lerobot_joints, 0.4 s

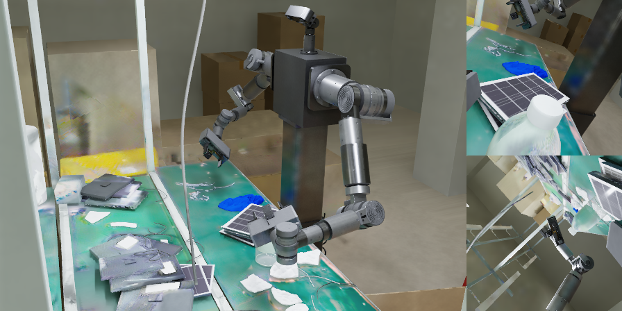R joints 108 -38 -131 -117 -71 -24 -107, 341 -173 201, 40 90 -16, -67 16 -73, 80. L joints -100 -58 87 -74 -118 115 70, 342 404 224, -24 -97 -2, -90 21 38, 79. Camera 951 1735 944, -32 -88 -34, -94 35 0
{"right_j1.pos": 108.4, "right_j2.pos": -38.2, "right_j3.pos": -130.8, "right_j4.pos": -117.5, "right_j5.pos": -71.4, "right_j6.pos": -23.7, "right_j7.pos": -106.9, "right_grip.pos": 99, "left_j1.pos": -100.3, "left_j2.pos": -58.2, "left_j3.pos": 86.8, "left_j4.pos": -74.4, "left_j5.pos": -118.2, "left_j6.pos": 114.5, "left_j7.pos": 69.9, "left_grip.pos": 99}

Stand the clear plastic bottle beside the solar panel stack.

{"right_j1.pos": 108.4, "right_j2.pos": -38.2, "right_j3.pos": -130.8, "right_j4.pos": -117.5, "right_j5.pos": -71.4, "right_j6.pos": -23.7, "right_j7.pos": -106.9, "right_grip.pos": 100, "left_j1.pos": -85.8, "left_j2.pos": -64.1, "left_j3.pos": 67.7, "left_j4.pos": -81.8, "left_j5.pos": -111.5, "left_j6.pos": 110.6, "left_j7.pos": 88.2, "left_grip.pos": 100}
